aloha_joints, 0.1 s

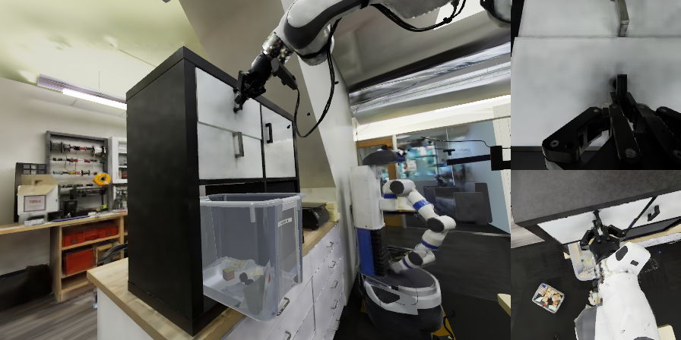R joints 4 4 -3 -90 -3 150 5, 768 19 674, 82 -1 -57, 2 100 1, 14. Camera 382 513 379, 56 -82 7, -82 -57 -6
[0.074, 0.078, -0.047, -1.564, -0.060, 2.622, 0.081, 0.16]

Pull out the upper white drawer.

[0.081, -0.077, -0.044, -1.776, -0.103, 2.679, 0.140, 0.00]
